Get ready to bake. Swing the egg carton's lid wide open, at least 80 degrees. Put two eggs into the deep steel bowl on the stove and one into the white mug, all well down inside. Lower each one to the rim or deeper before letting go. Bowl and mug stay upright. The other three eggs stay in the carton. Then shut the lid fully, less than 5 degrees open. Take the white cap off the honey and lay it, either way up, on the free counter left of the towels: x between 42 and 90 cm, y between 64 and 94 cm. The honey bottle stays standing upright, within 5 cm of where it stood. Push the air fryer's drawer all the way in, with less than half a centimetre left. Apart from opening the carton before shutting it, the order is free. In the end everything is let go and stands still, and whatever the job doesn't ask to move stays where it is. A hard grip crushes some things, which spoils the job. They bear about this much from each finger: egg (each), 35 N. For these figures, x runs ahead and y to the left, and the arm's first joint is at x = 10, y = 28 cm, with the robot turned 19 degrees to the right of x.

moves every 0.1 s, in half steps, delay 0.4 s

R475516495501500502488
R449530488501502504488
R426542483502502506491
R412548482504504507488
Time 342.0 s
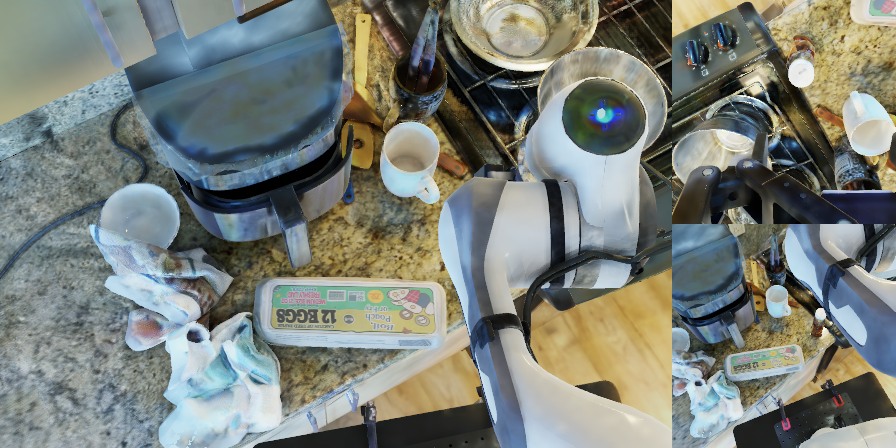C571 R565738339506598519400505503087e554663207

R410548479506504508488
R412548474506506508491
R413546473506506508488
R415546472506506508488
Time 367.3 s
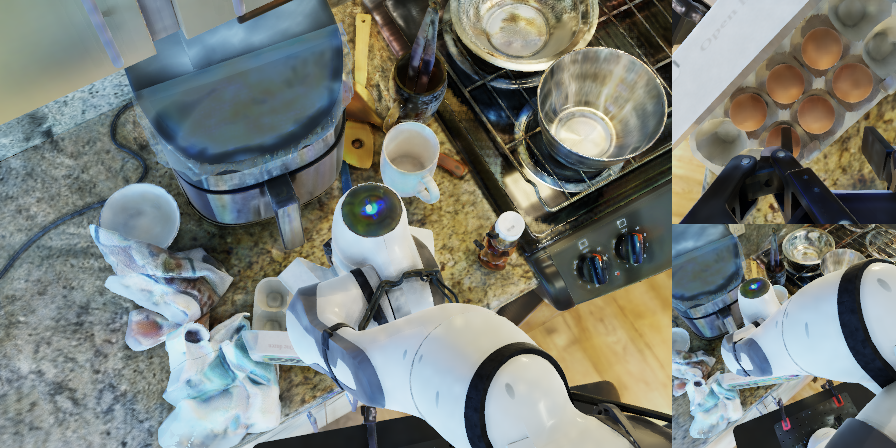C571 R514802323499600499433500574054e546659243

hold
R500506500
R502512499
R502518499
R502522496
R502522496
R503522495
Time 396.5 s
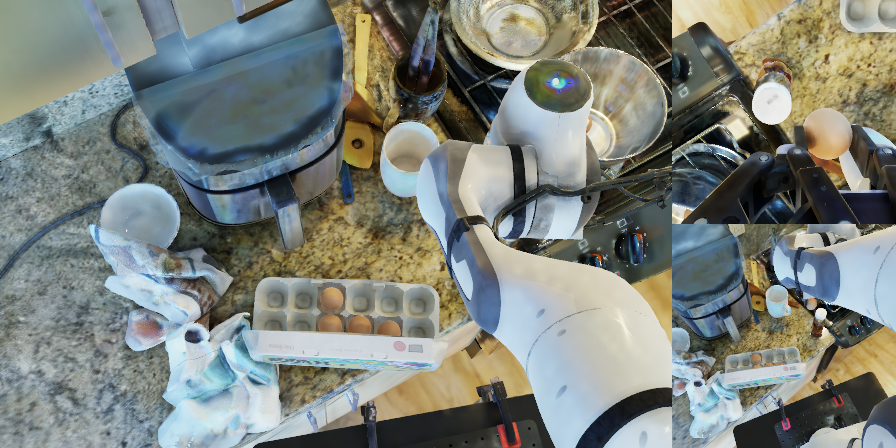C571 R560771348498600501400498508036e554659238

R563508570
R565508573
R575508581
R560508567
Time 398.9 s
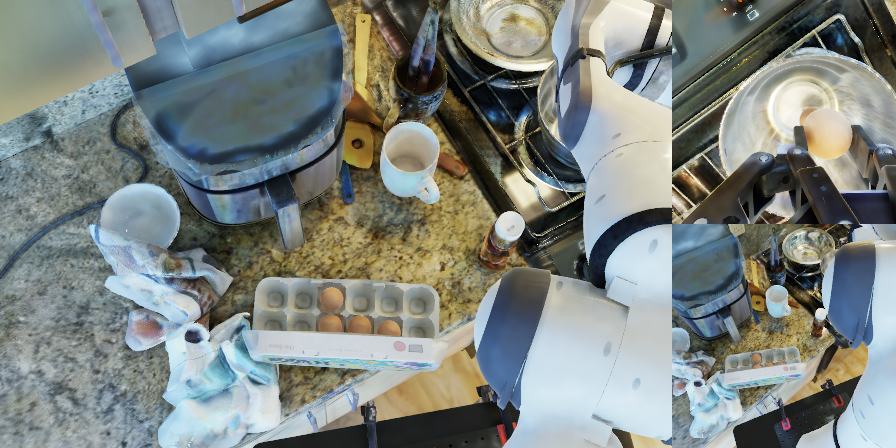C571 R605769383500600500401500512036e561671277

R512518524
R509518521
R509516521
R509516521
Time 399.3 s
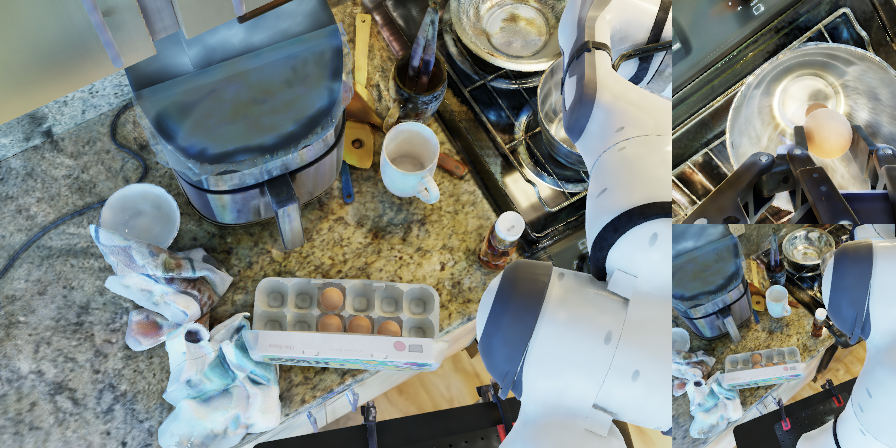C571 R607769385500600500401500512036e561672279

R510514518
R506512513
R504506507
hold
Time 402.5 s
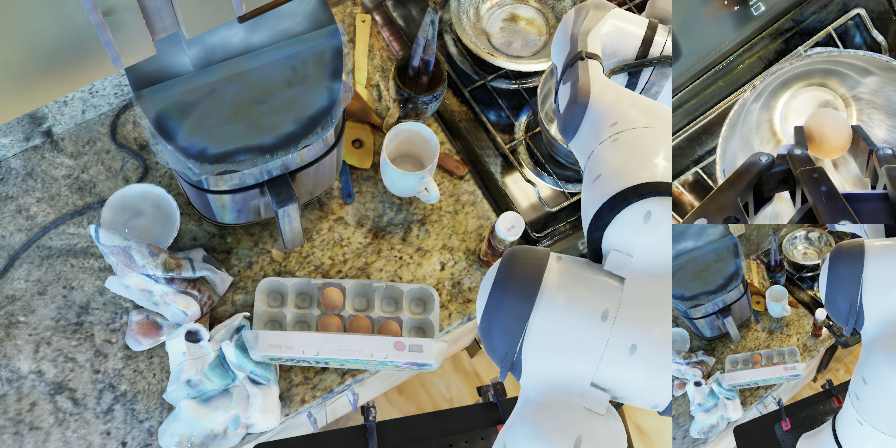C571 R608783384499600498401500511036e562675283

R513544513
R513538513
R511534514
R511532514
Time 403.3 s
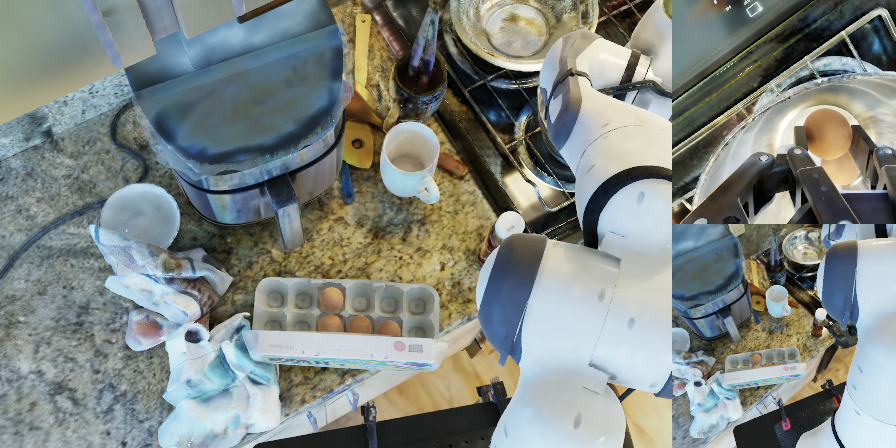C571 R609797383500600498401500511036e563679287

R513516515
R510512515
R510512515
R510512512503500500514
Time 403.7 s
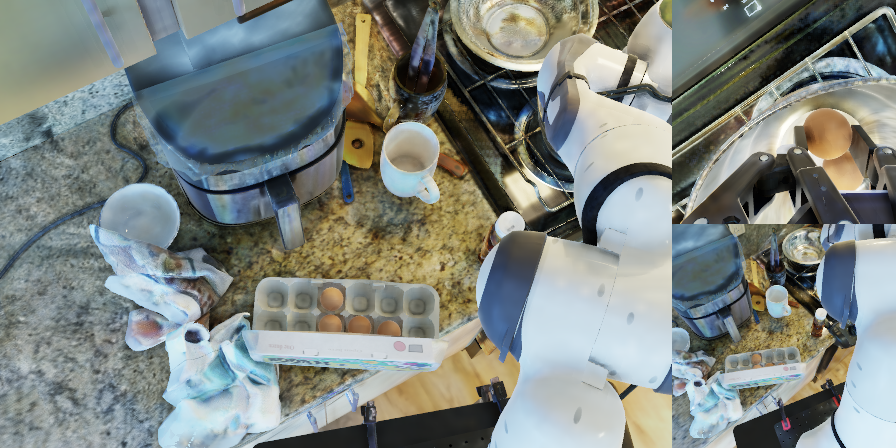C571 R609800383500600498401500511036e563679288

R509508511503500500514
R506504508500500500514
R504500507500500500505
R499498506
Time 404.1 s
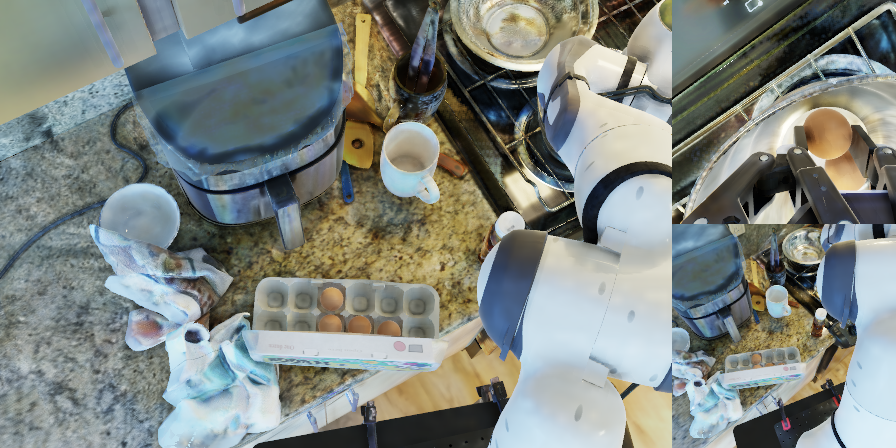C571 R609801383500600499401500511036e563680289

hold
hold
hold
hold
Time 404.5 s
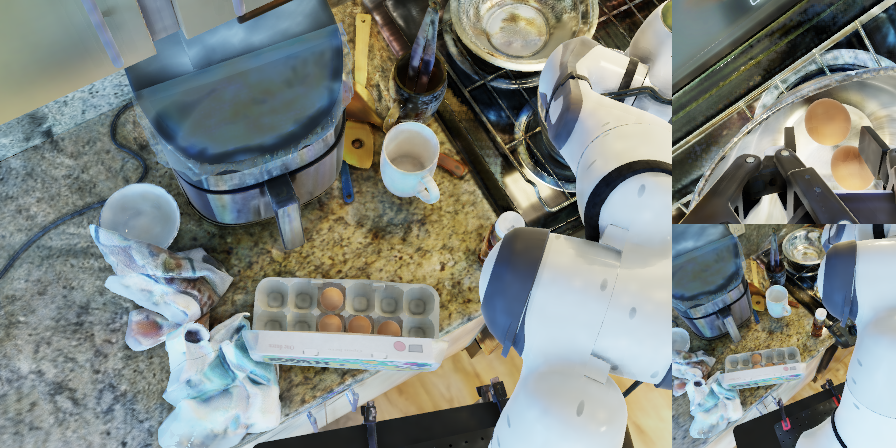C571 R610802384500600500401500511050e564681290

hold
hold
hold
hold
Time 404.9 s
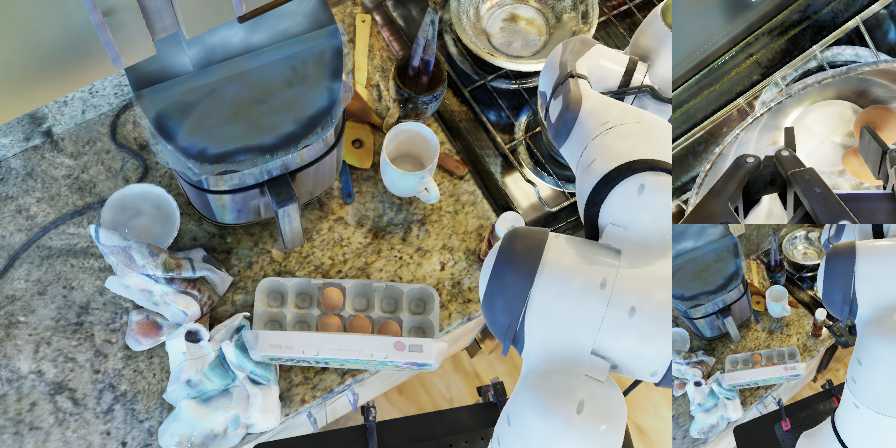C571 R610801385500600500401500511050e564681290

hold
hold
hold
hold
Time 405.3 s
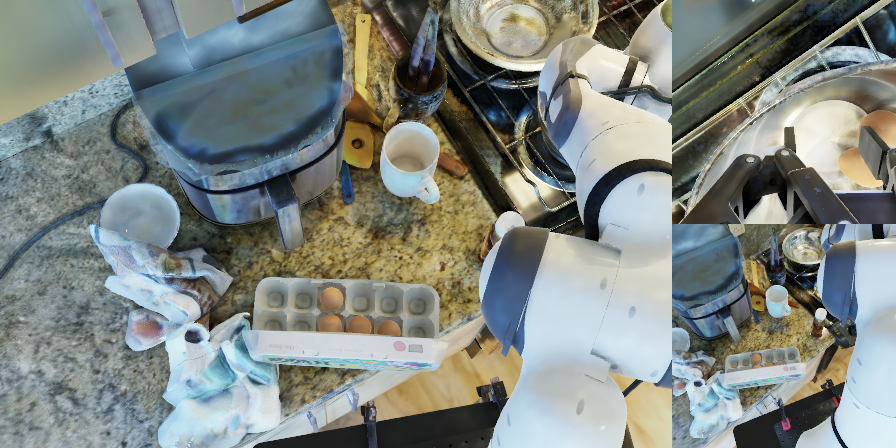C571 R610802385500600500401500511050e564681290

hold
R500472500
R500446503
R495402509
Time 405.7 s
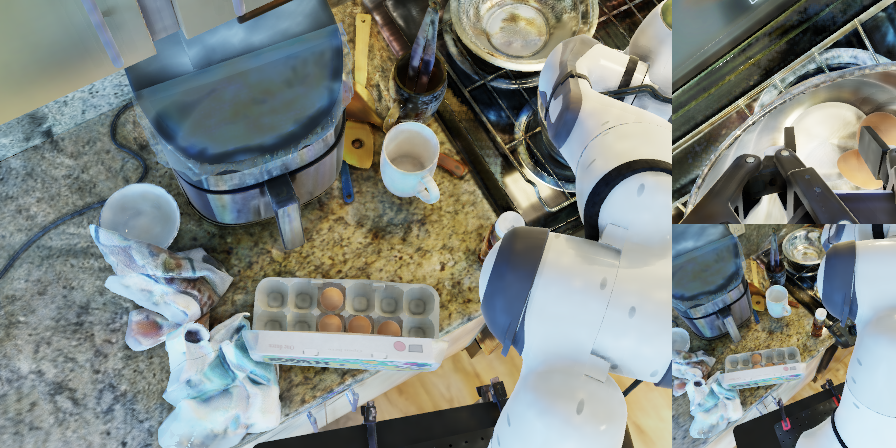C571 R610802385500600500401500511050e564681290

R493366514
R465360498
R441368479
R420414457
R412458440498500494500
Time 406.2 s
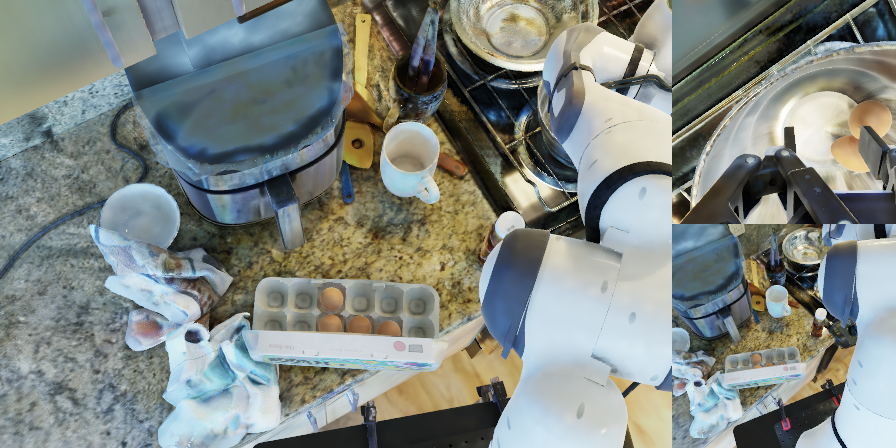C571 R609795387498600500401498510050e564679288

R412492428498500494500
R438506434
R441508437
R439506439503500495500
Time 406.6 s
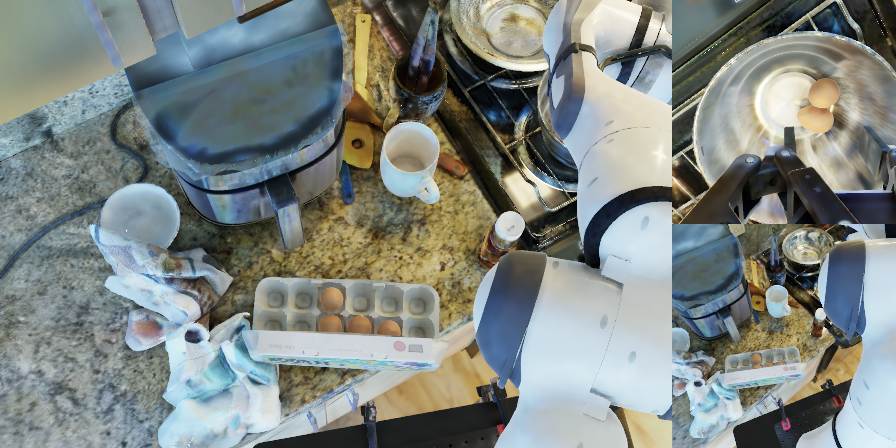C571 R601776387497600501401497510050e561673281

R428506435505500493500
R441502447505500493500
R437500446506500492500
R435500443508500494500
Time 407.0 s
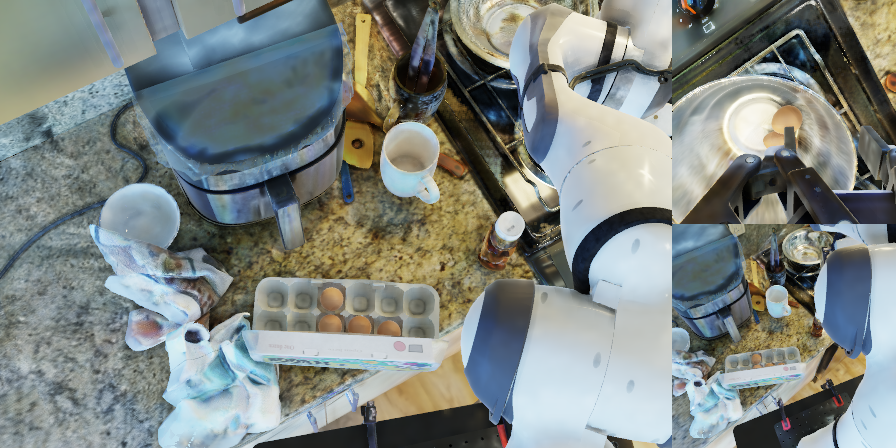C571 R590776380497600497400497509050e557669274

R428504438508500494500
R443502446506500495500
R440502446506500495500
R439502444508502494500
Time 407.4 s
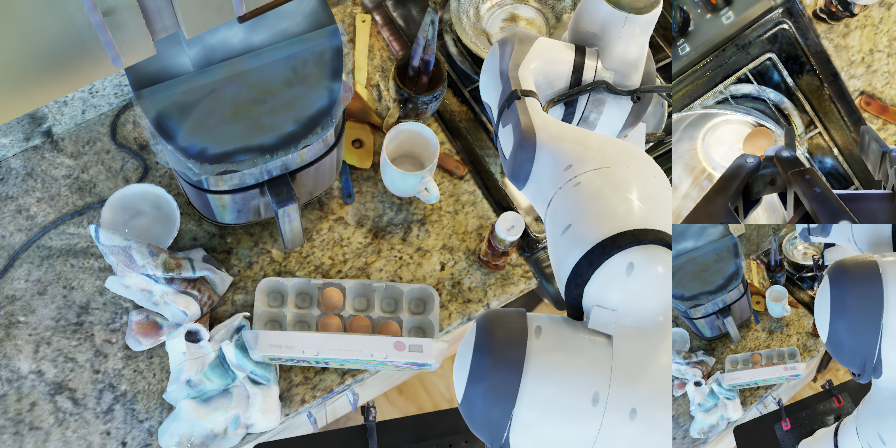C571 R580777373497600497400498509050e555666268

R429504439508502494500
R442504449508500494500
R440502449508500494500
R438502447508500494500
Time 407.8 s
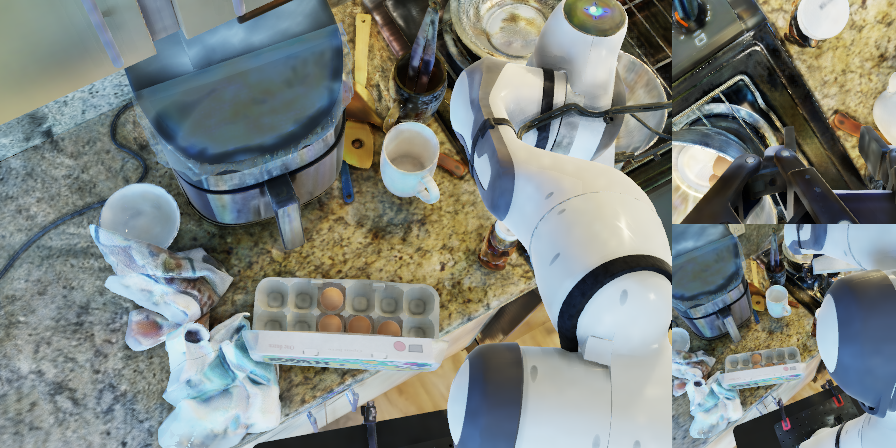C571 R569777366497600496400497508050e554663261

R429504442508500494500
R445502452509500495500
R442502449509500495500
R441502447509500495500
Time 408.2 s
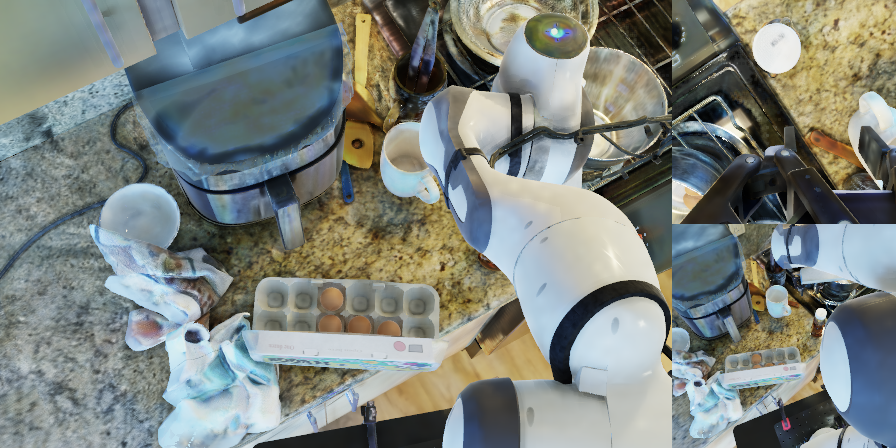C571 R560778361498600496400498508050e552661255

R432504442509500495500
R446504454509500495500
R442504452509500495500
R441504450507500496500
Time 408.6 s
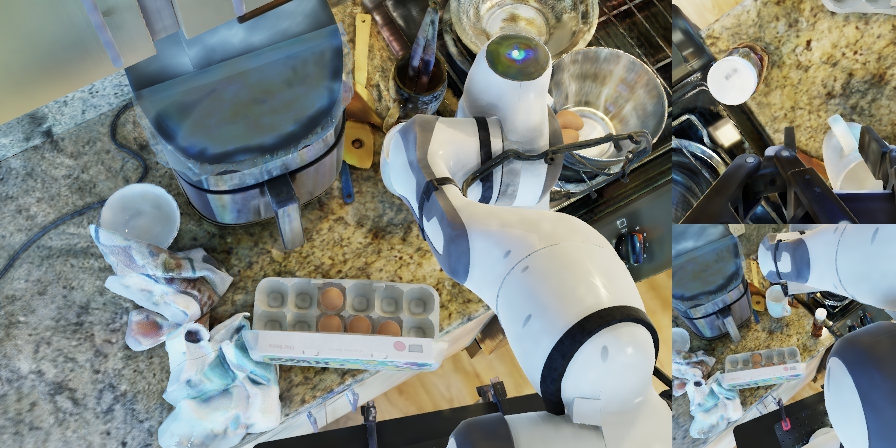C571 R549779353498600496400498507050e551660249

R431504445507500496500
R446504456507500496500
R443504453509502498500
R439504452509502498500
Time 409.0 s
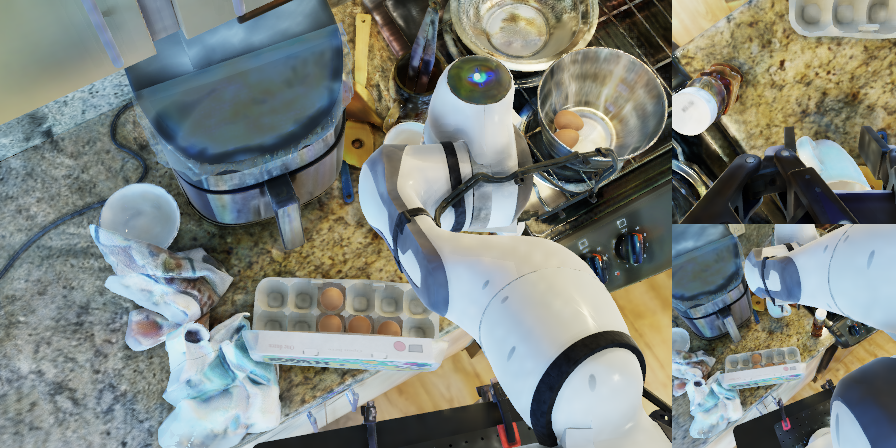C571 R540779348498600496400499507050e550659245

R429504445509502498500
R442504455510502500500
R439512454510502500500
R438520453508502501500
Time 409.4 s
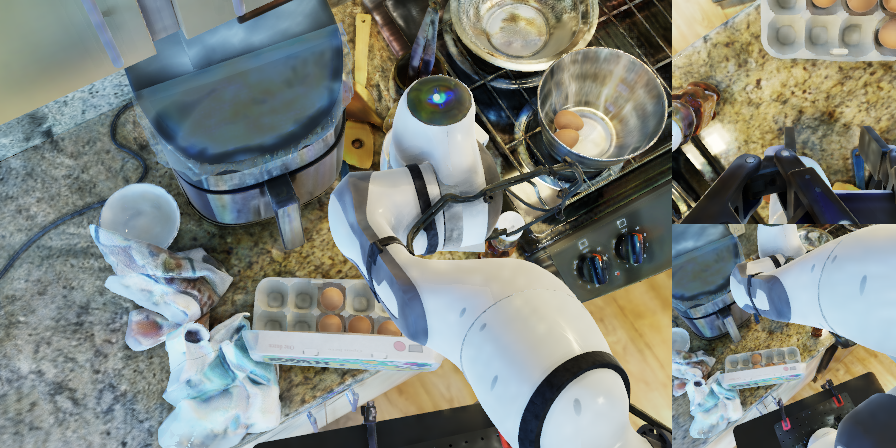C571 R530780342500600495400500506050e550659241

R430528449507502502500
R446522459507502502500
R452538464508502501500
R460552468510502502500
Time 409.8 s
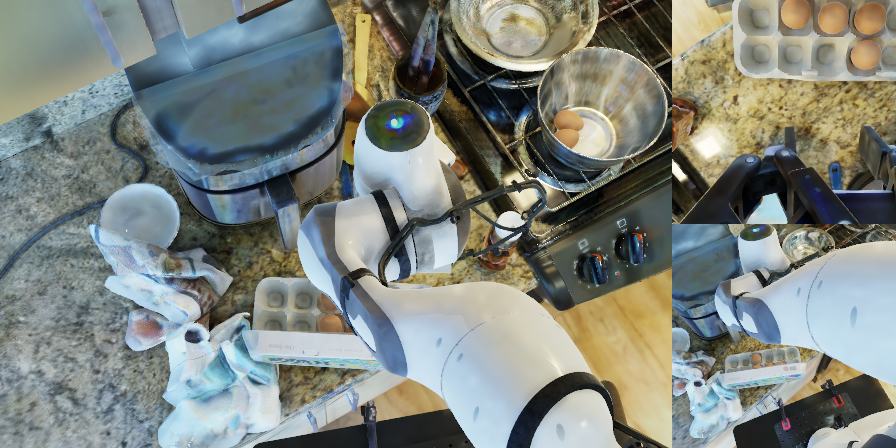C571 R519781335501600496400501505050e549658237

R460564468507504502500
R468556474505504503500
R473554483504504502500
R478550489505502503500
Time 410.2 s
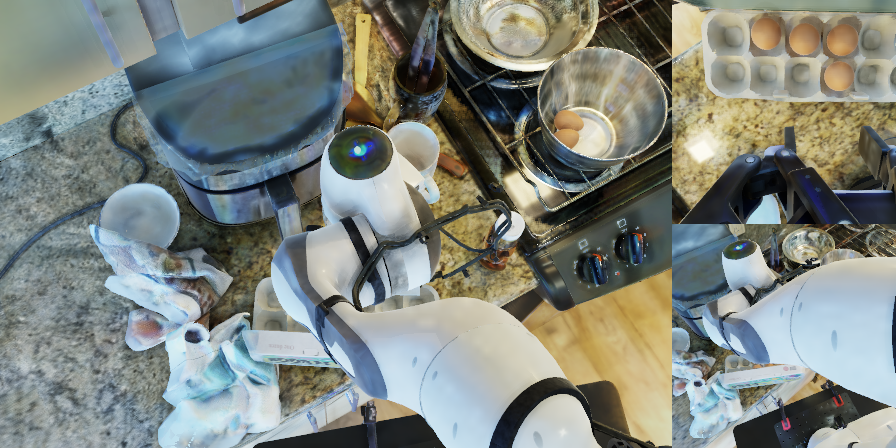C571 R512785330501600497400501504050e548658237

R480546491507502502500
R481542490506502501500
R483536488
R485530491
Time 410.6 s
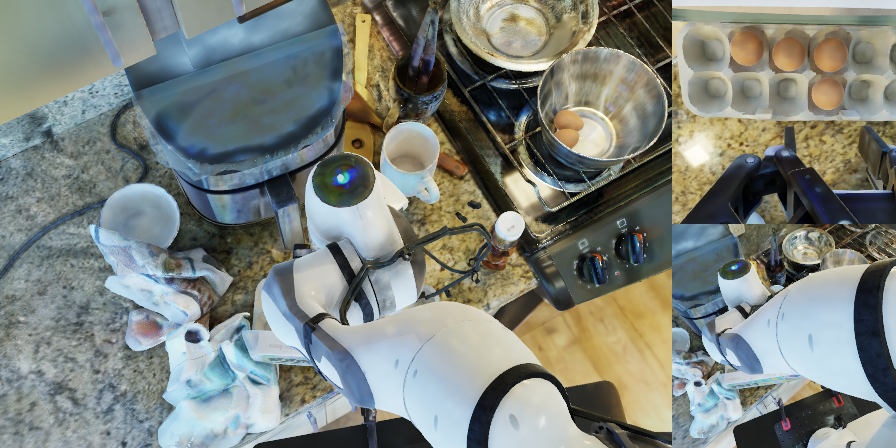C571 R507793326501600497400501505050e546659240

R488528492506502501500
R491526492506502501500
R491526492506502501500
R492524494506502501500
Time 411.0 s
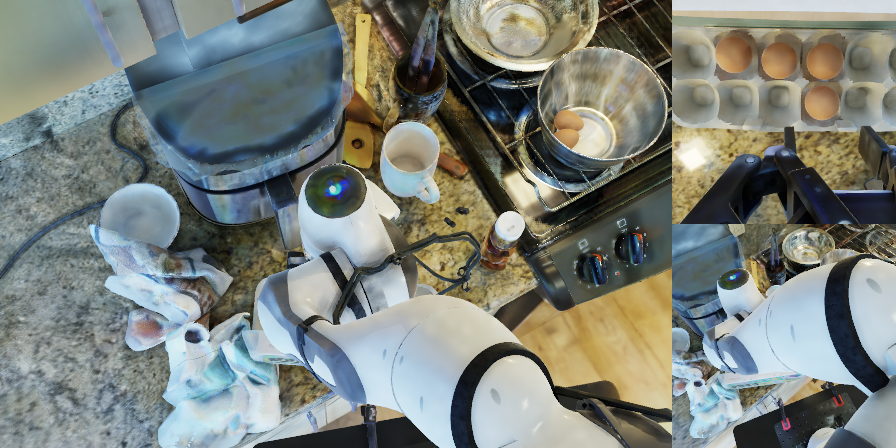C571 R505797325500600497400501505050e545659243

R493518495506500501500
R496512495506500501500
R496508495507500499500
R497506497508500501500
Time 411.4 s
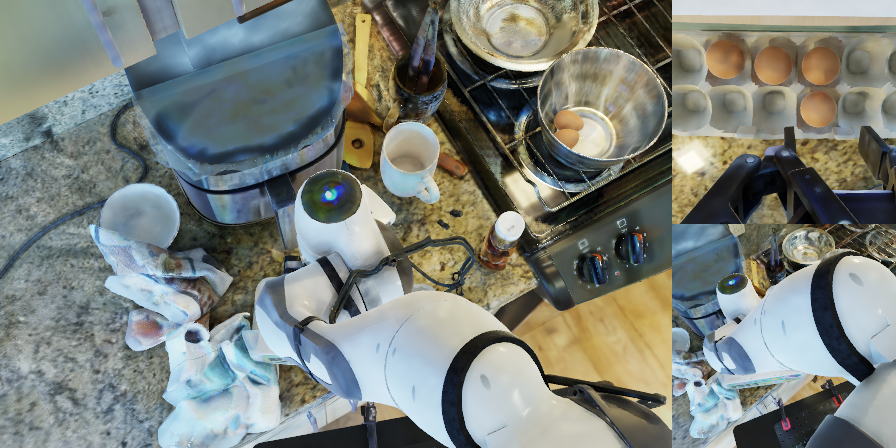C571 R504800324500600497400500505050e544659246

R497506497508500501500
R499504496
R502502496
R503498497
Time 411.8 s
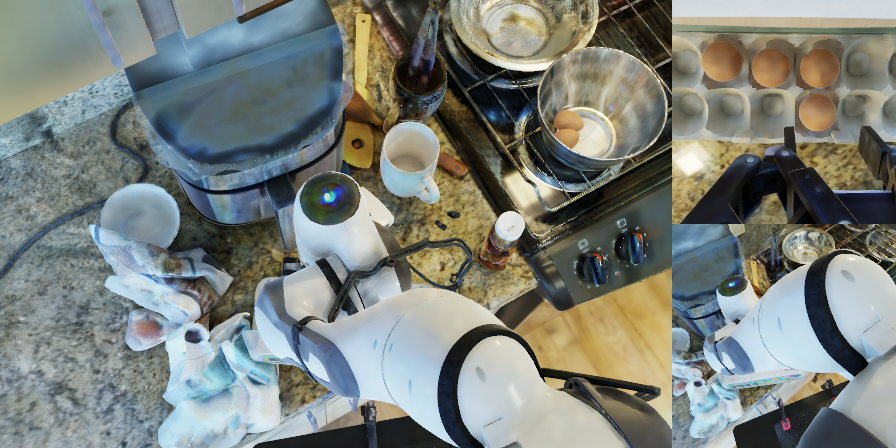C571 R503801324500600497400500506050e543660247

R503496500
R503494500
R503494500
R503496500
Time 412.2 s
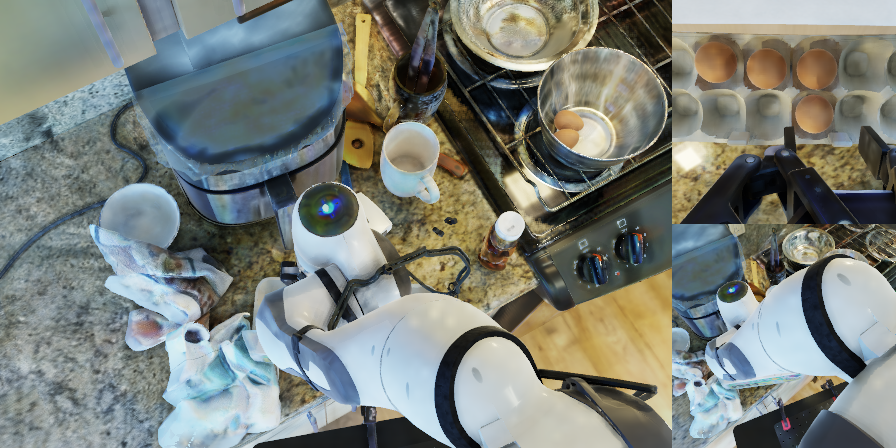C571 R503803324500600499400500505050e543660247

R503496500
hold
hold
hold
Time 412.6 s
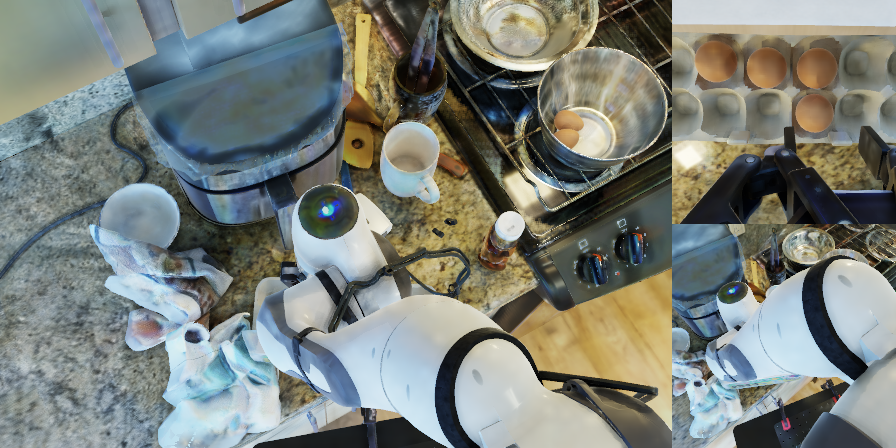C571 R503802324500600500400500505050e543660246

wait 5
R502508499
R502514499
R502518499
R498524501
R498528504
R496530508
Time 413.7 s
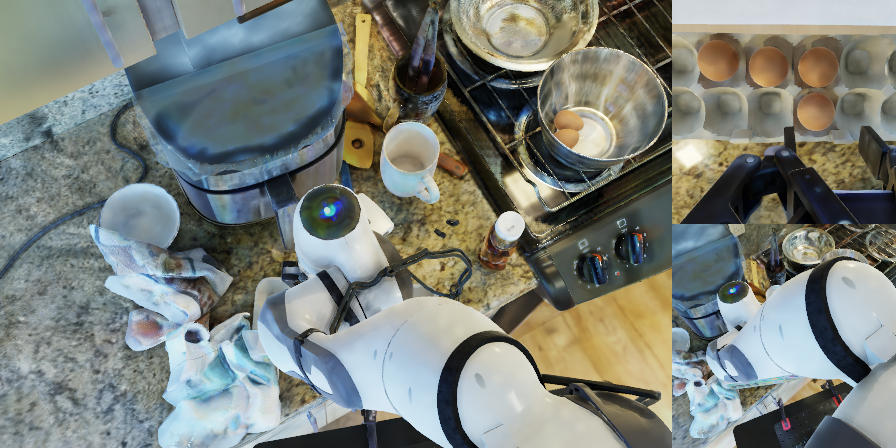C571 R503802324500600500400500506050e543659246

R495532509
R495532509
R495532509
R495528509
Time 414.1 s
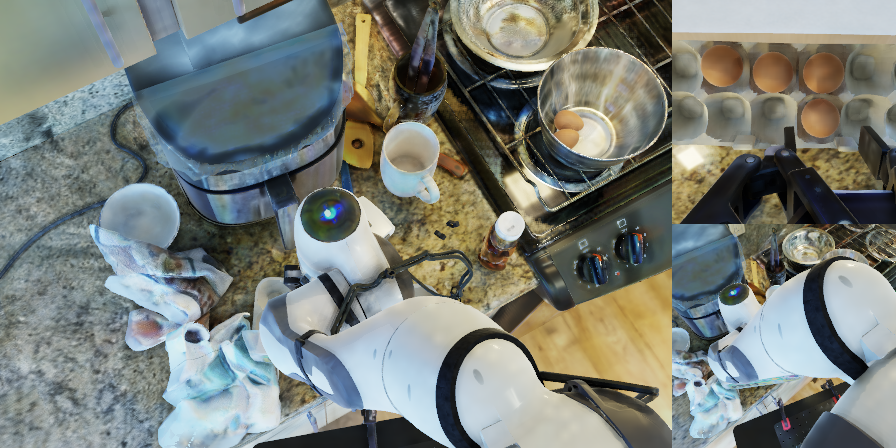C571 R504804323501600500400501505050e543660247

R495528509
R495528509
R495530509
R496530508
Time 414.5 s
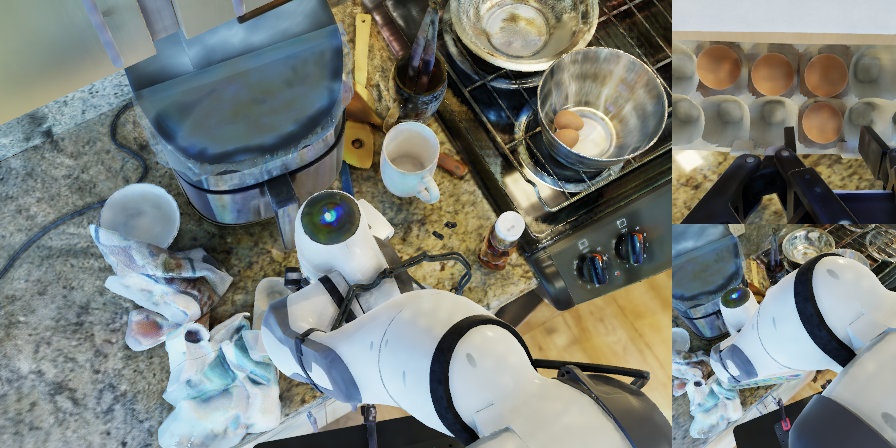C571 R504807323501600499400501505050e542660250

R496532508
R496532508
R496532508
R496532508
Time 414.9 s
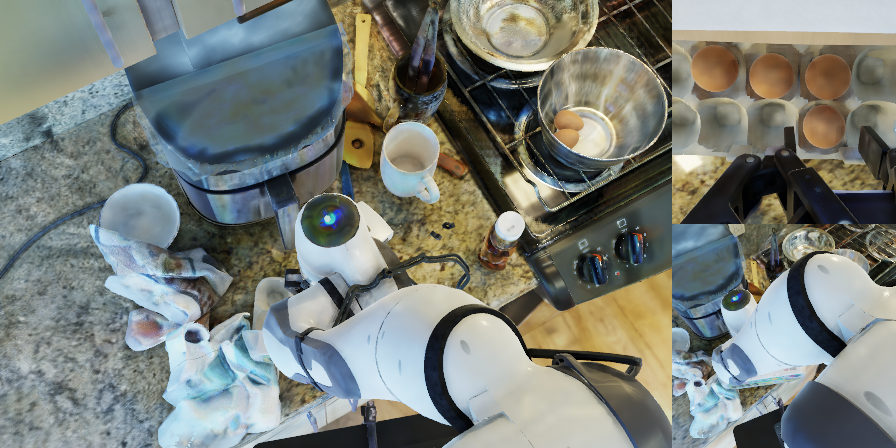C571 R504809323501600499400501505050e542661252

R496532508
R496528508
R495522509
R495516509
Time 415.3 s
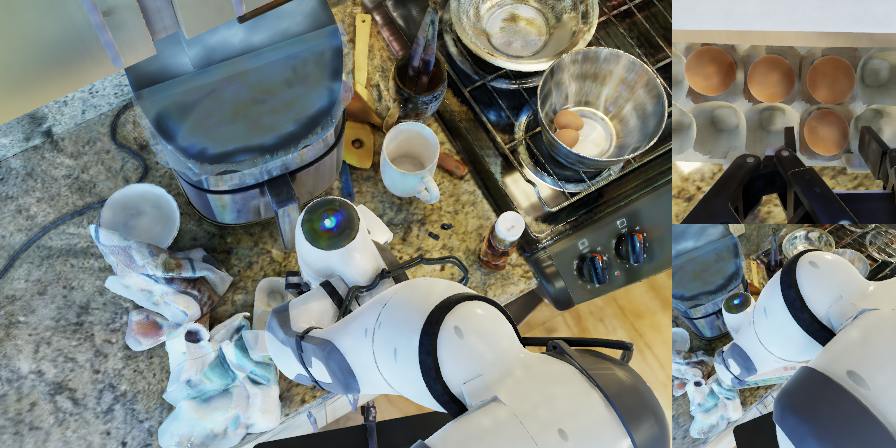C571 R504812323501600499400501505050e541661255

R495512509
R495510509
R495510509
R496510508
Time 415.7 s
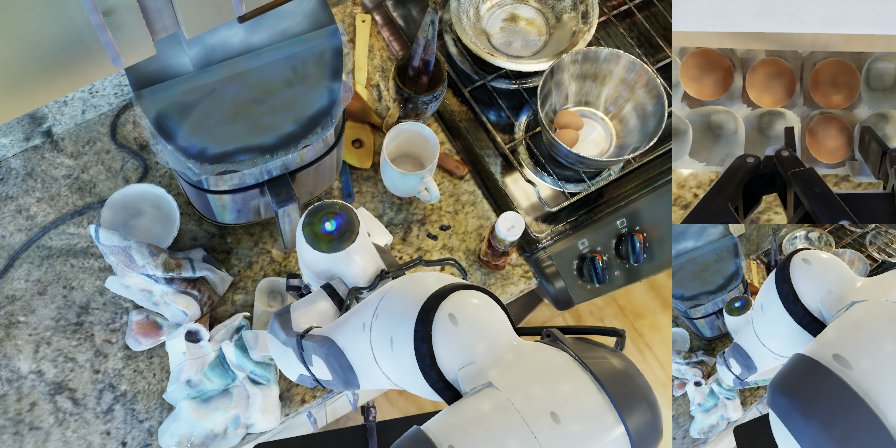C571 R504815323501600499400501505050e540662257

R498508507
R498504507
R499502506
R498498504
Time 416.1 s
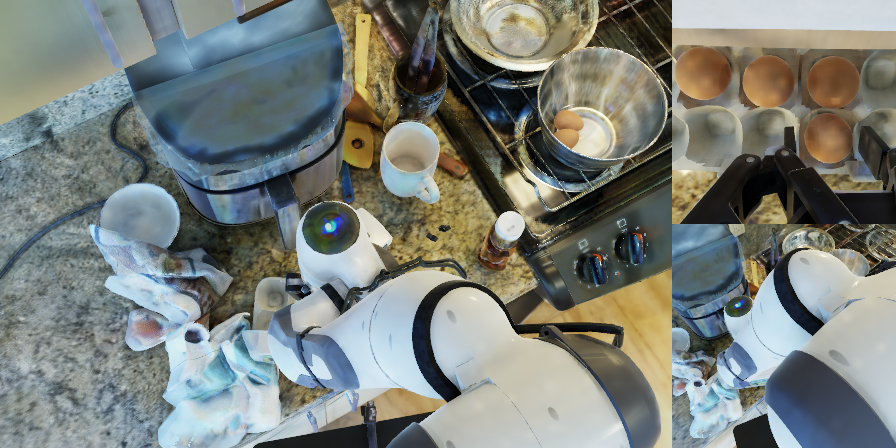C571 R504815323500600500400500505050e540663258

hold
hold
hold
hold
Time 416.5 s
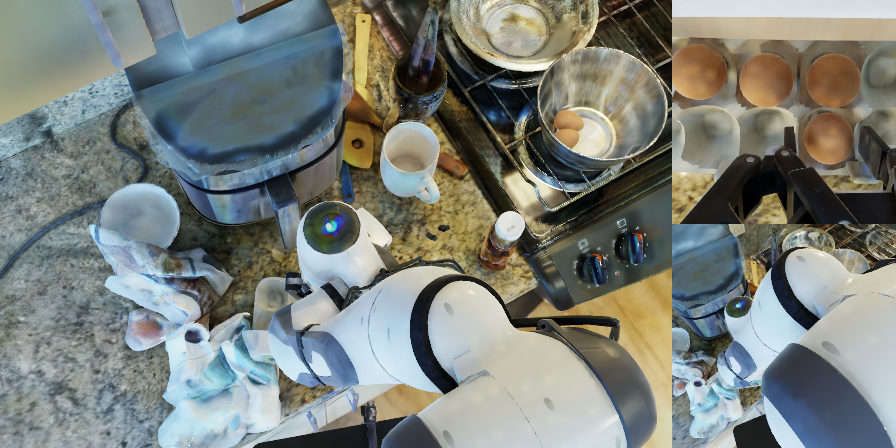C571 R504816324500600500400500506050e539663260

hold
R500498497499500498478
R500498497499500498478
R500500497499500498482
R503502497497500500492
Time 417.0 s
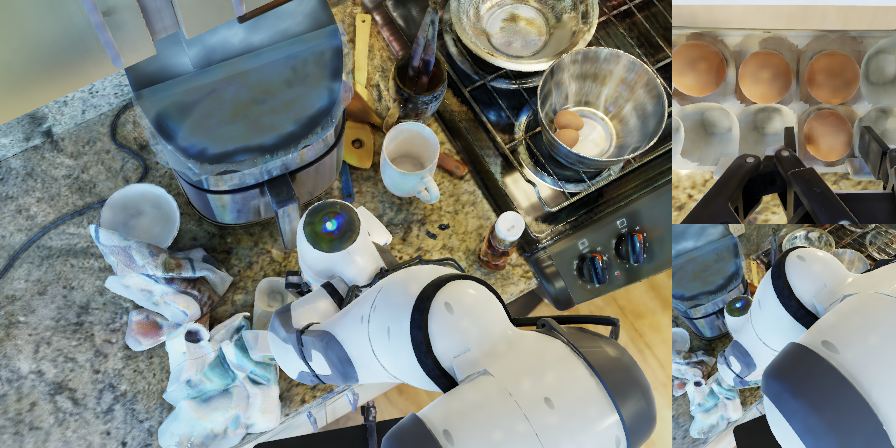C571 R503816324500600500400500506050e539663260

R505500496497500500492
R505500496497500500492
R503486495
R502472496
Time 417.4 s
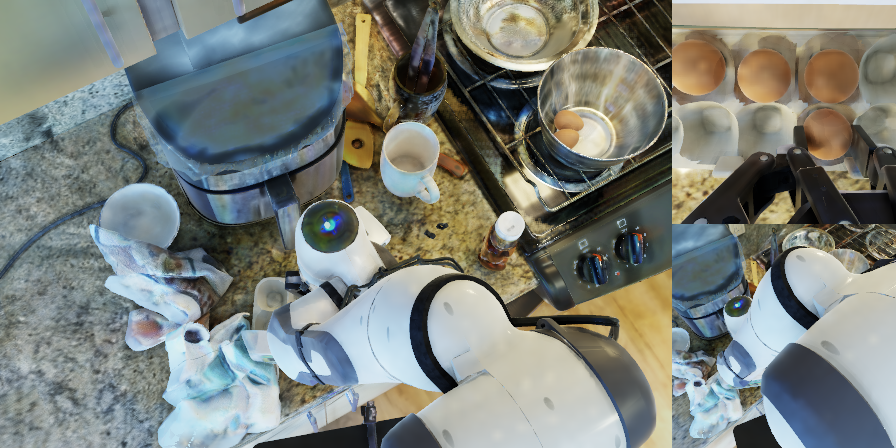C571 R503816324500600501400500505036e539663260

R502440496
R500408500
R501370502
R501344502
R524342517505498503490
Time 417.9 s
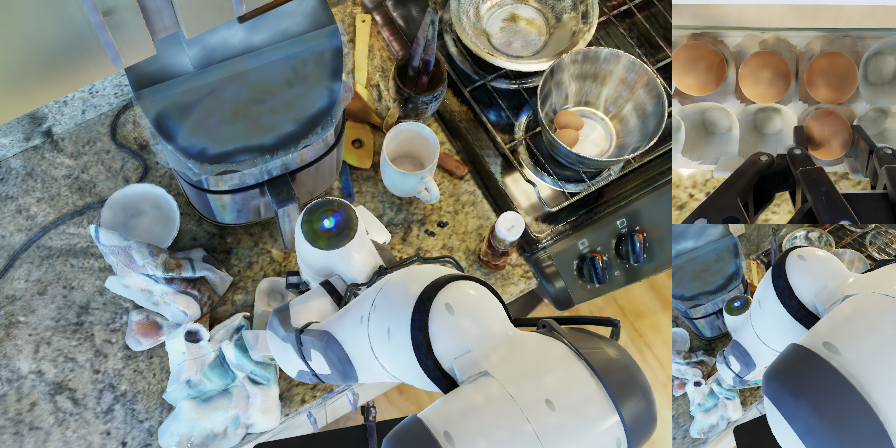C571 R504815324501600499400501506036e540663258

R545350530504496505490
R561382543504496505490
R565412550501496504490
R563434554499496506490
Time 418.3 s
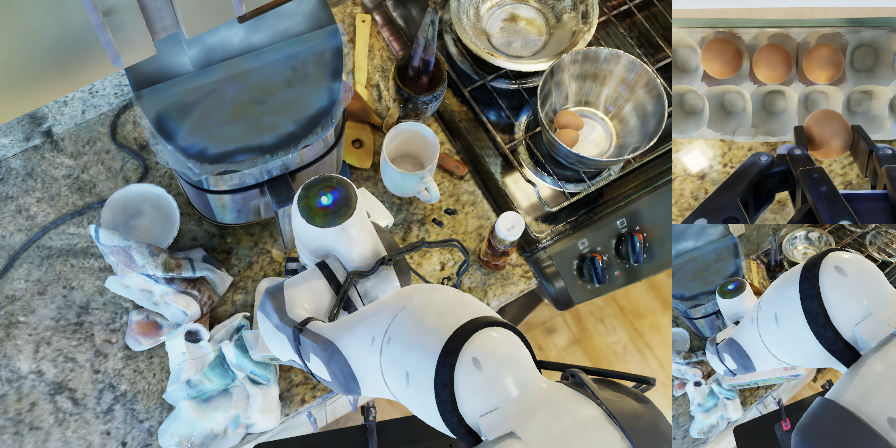C571 R505797326502600498400502507036e544660245

R539460541499496506490
R532472551498500504490
R531480563500502503490
R535484580500504503490
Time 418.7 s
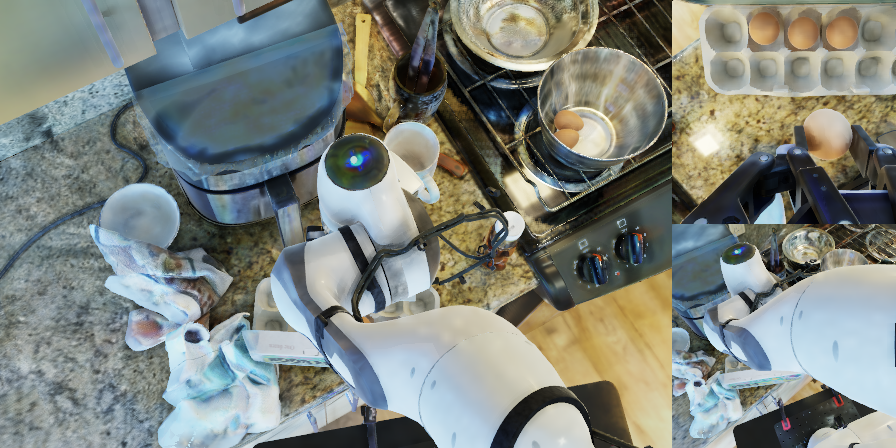C571 R515782333502600500400502508036e548658235

R526492566
R525500575498502501490
R523504582498504501490
R526506595498504501490
